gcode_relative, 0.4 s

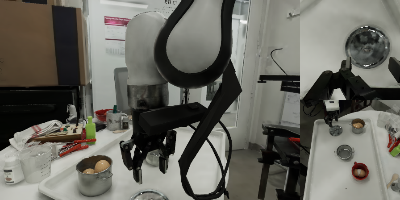R 485 162 89, -5 -2 -100, 56 82 -4, 63. Camera 350 485 331, 39 -90 -18, -92 -40 1

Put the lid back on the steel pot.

G91 G1 X-5.9 Y0.1 Z-5.7 A0.5 B-0.9 C-1.2 S63.7
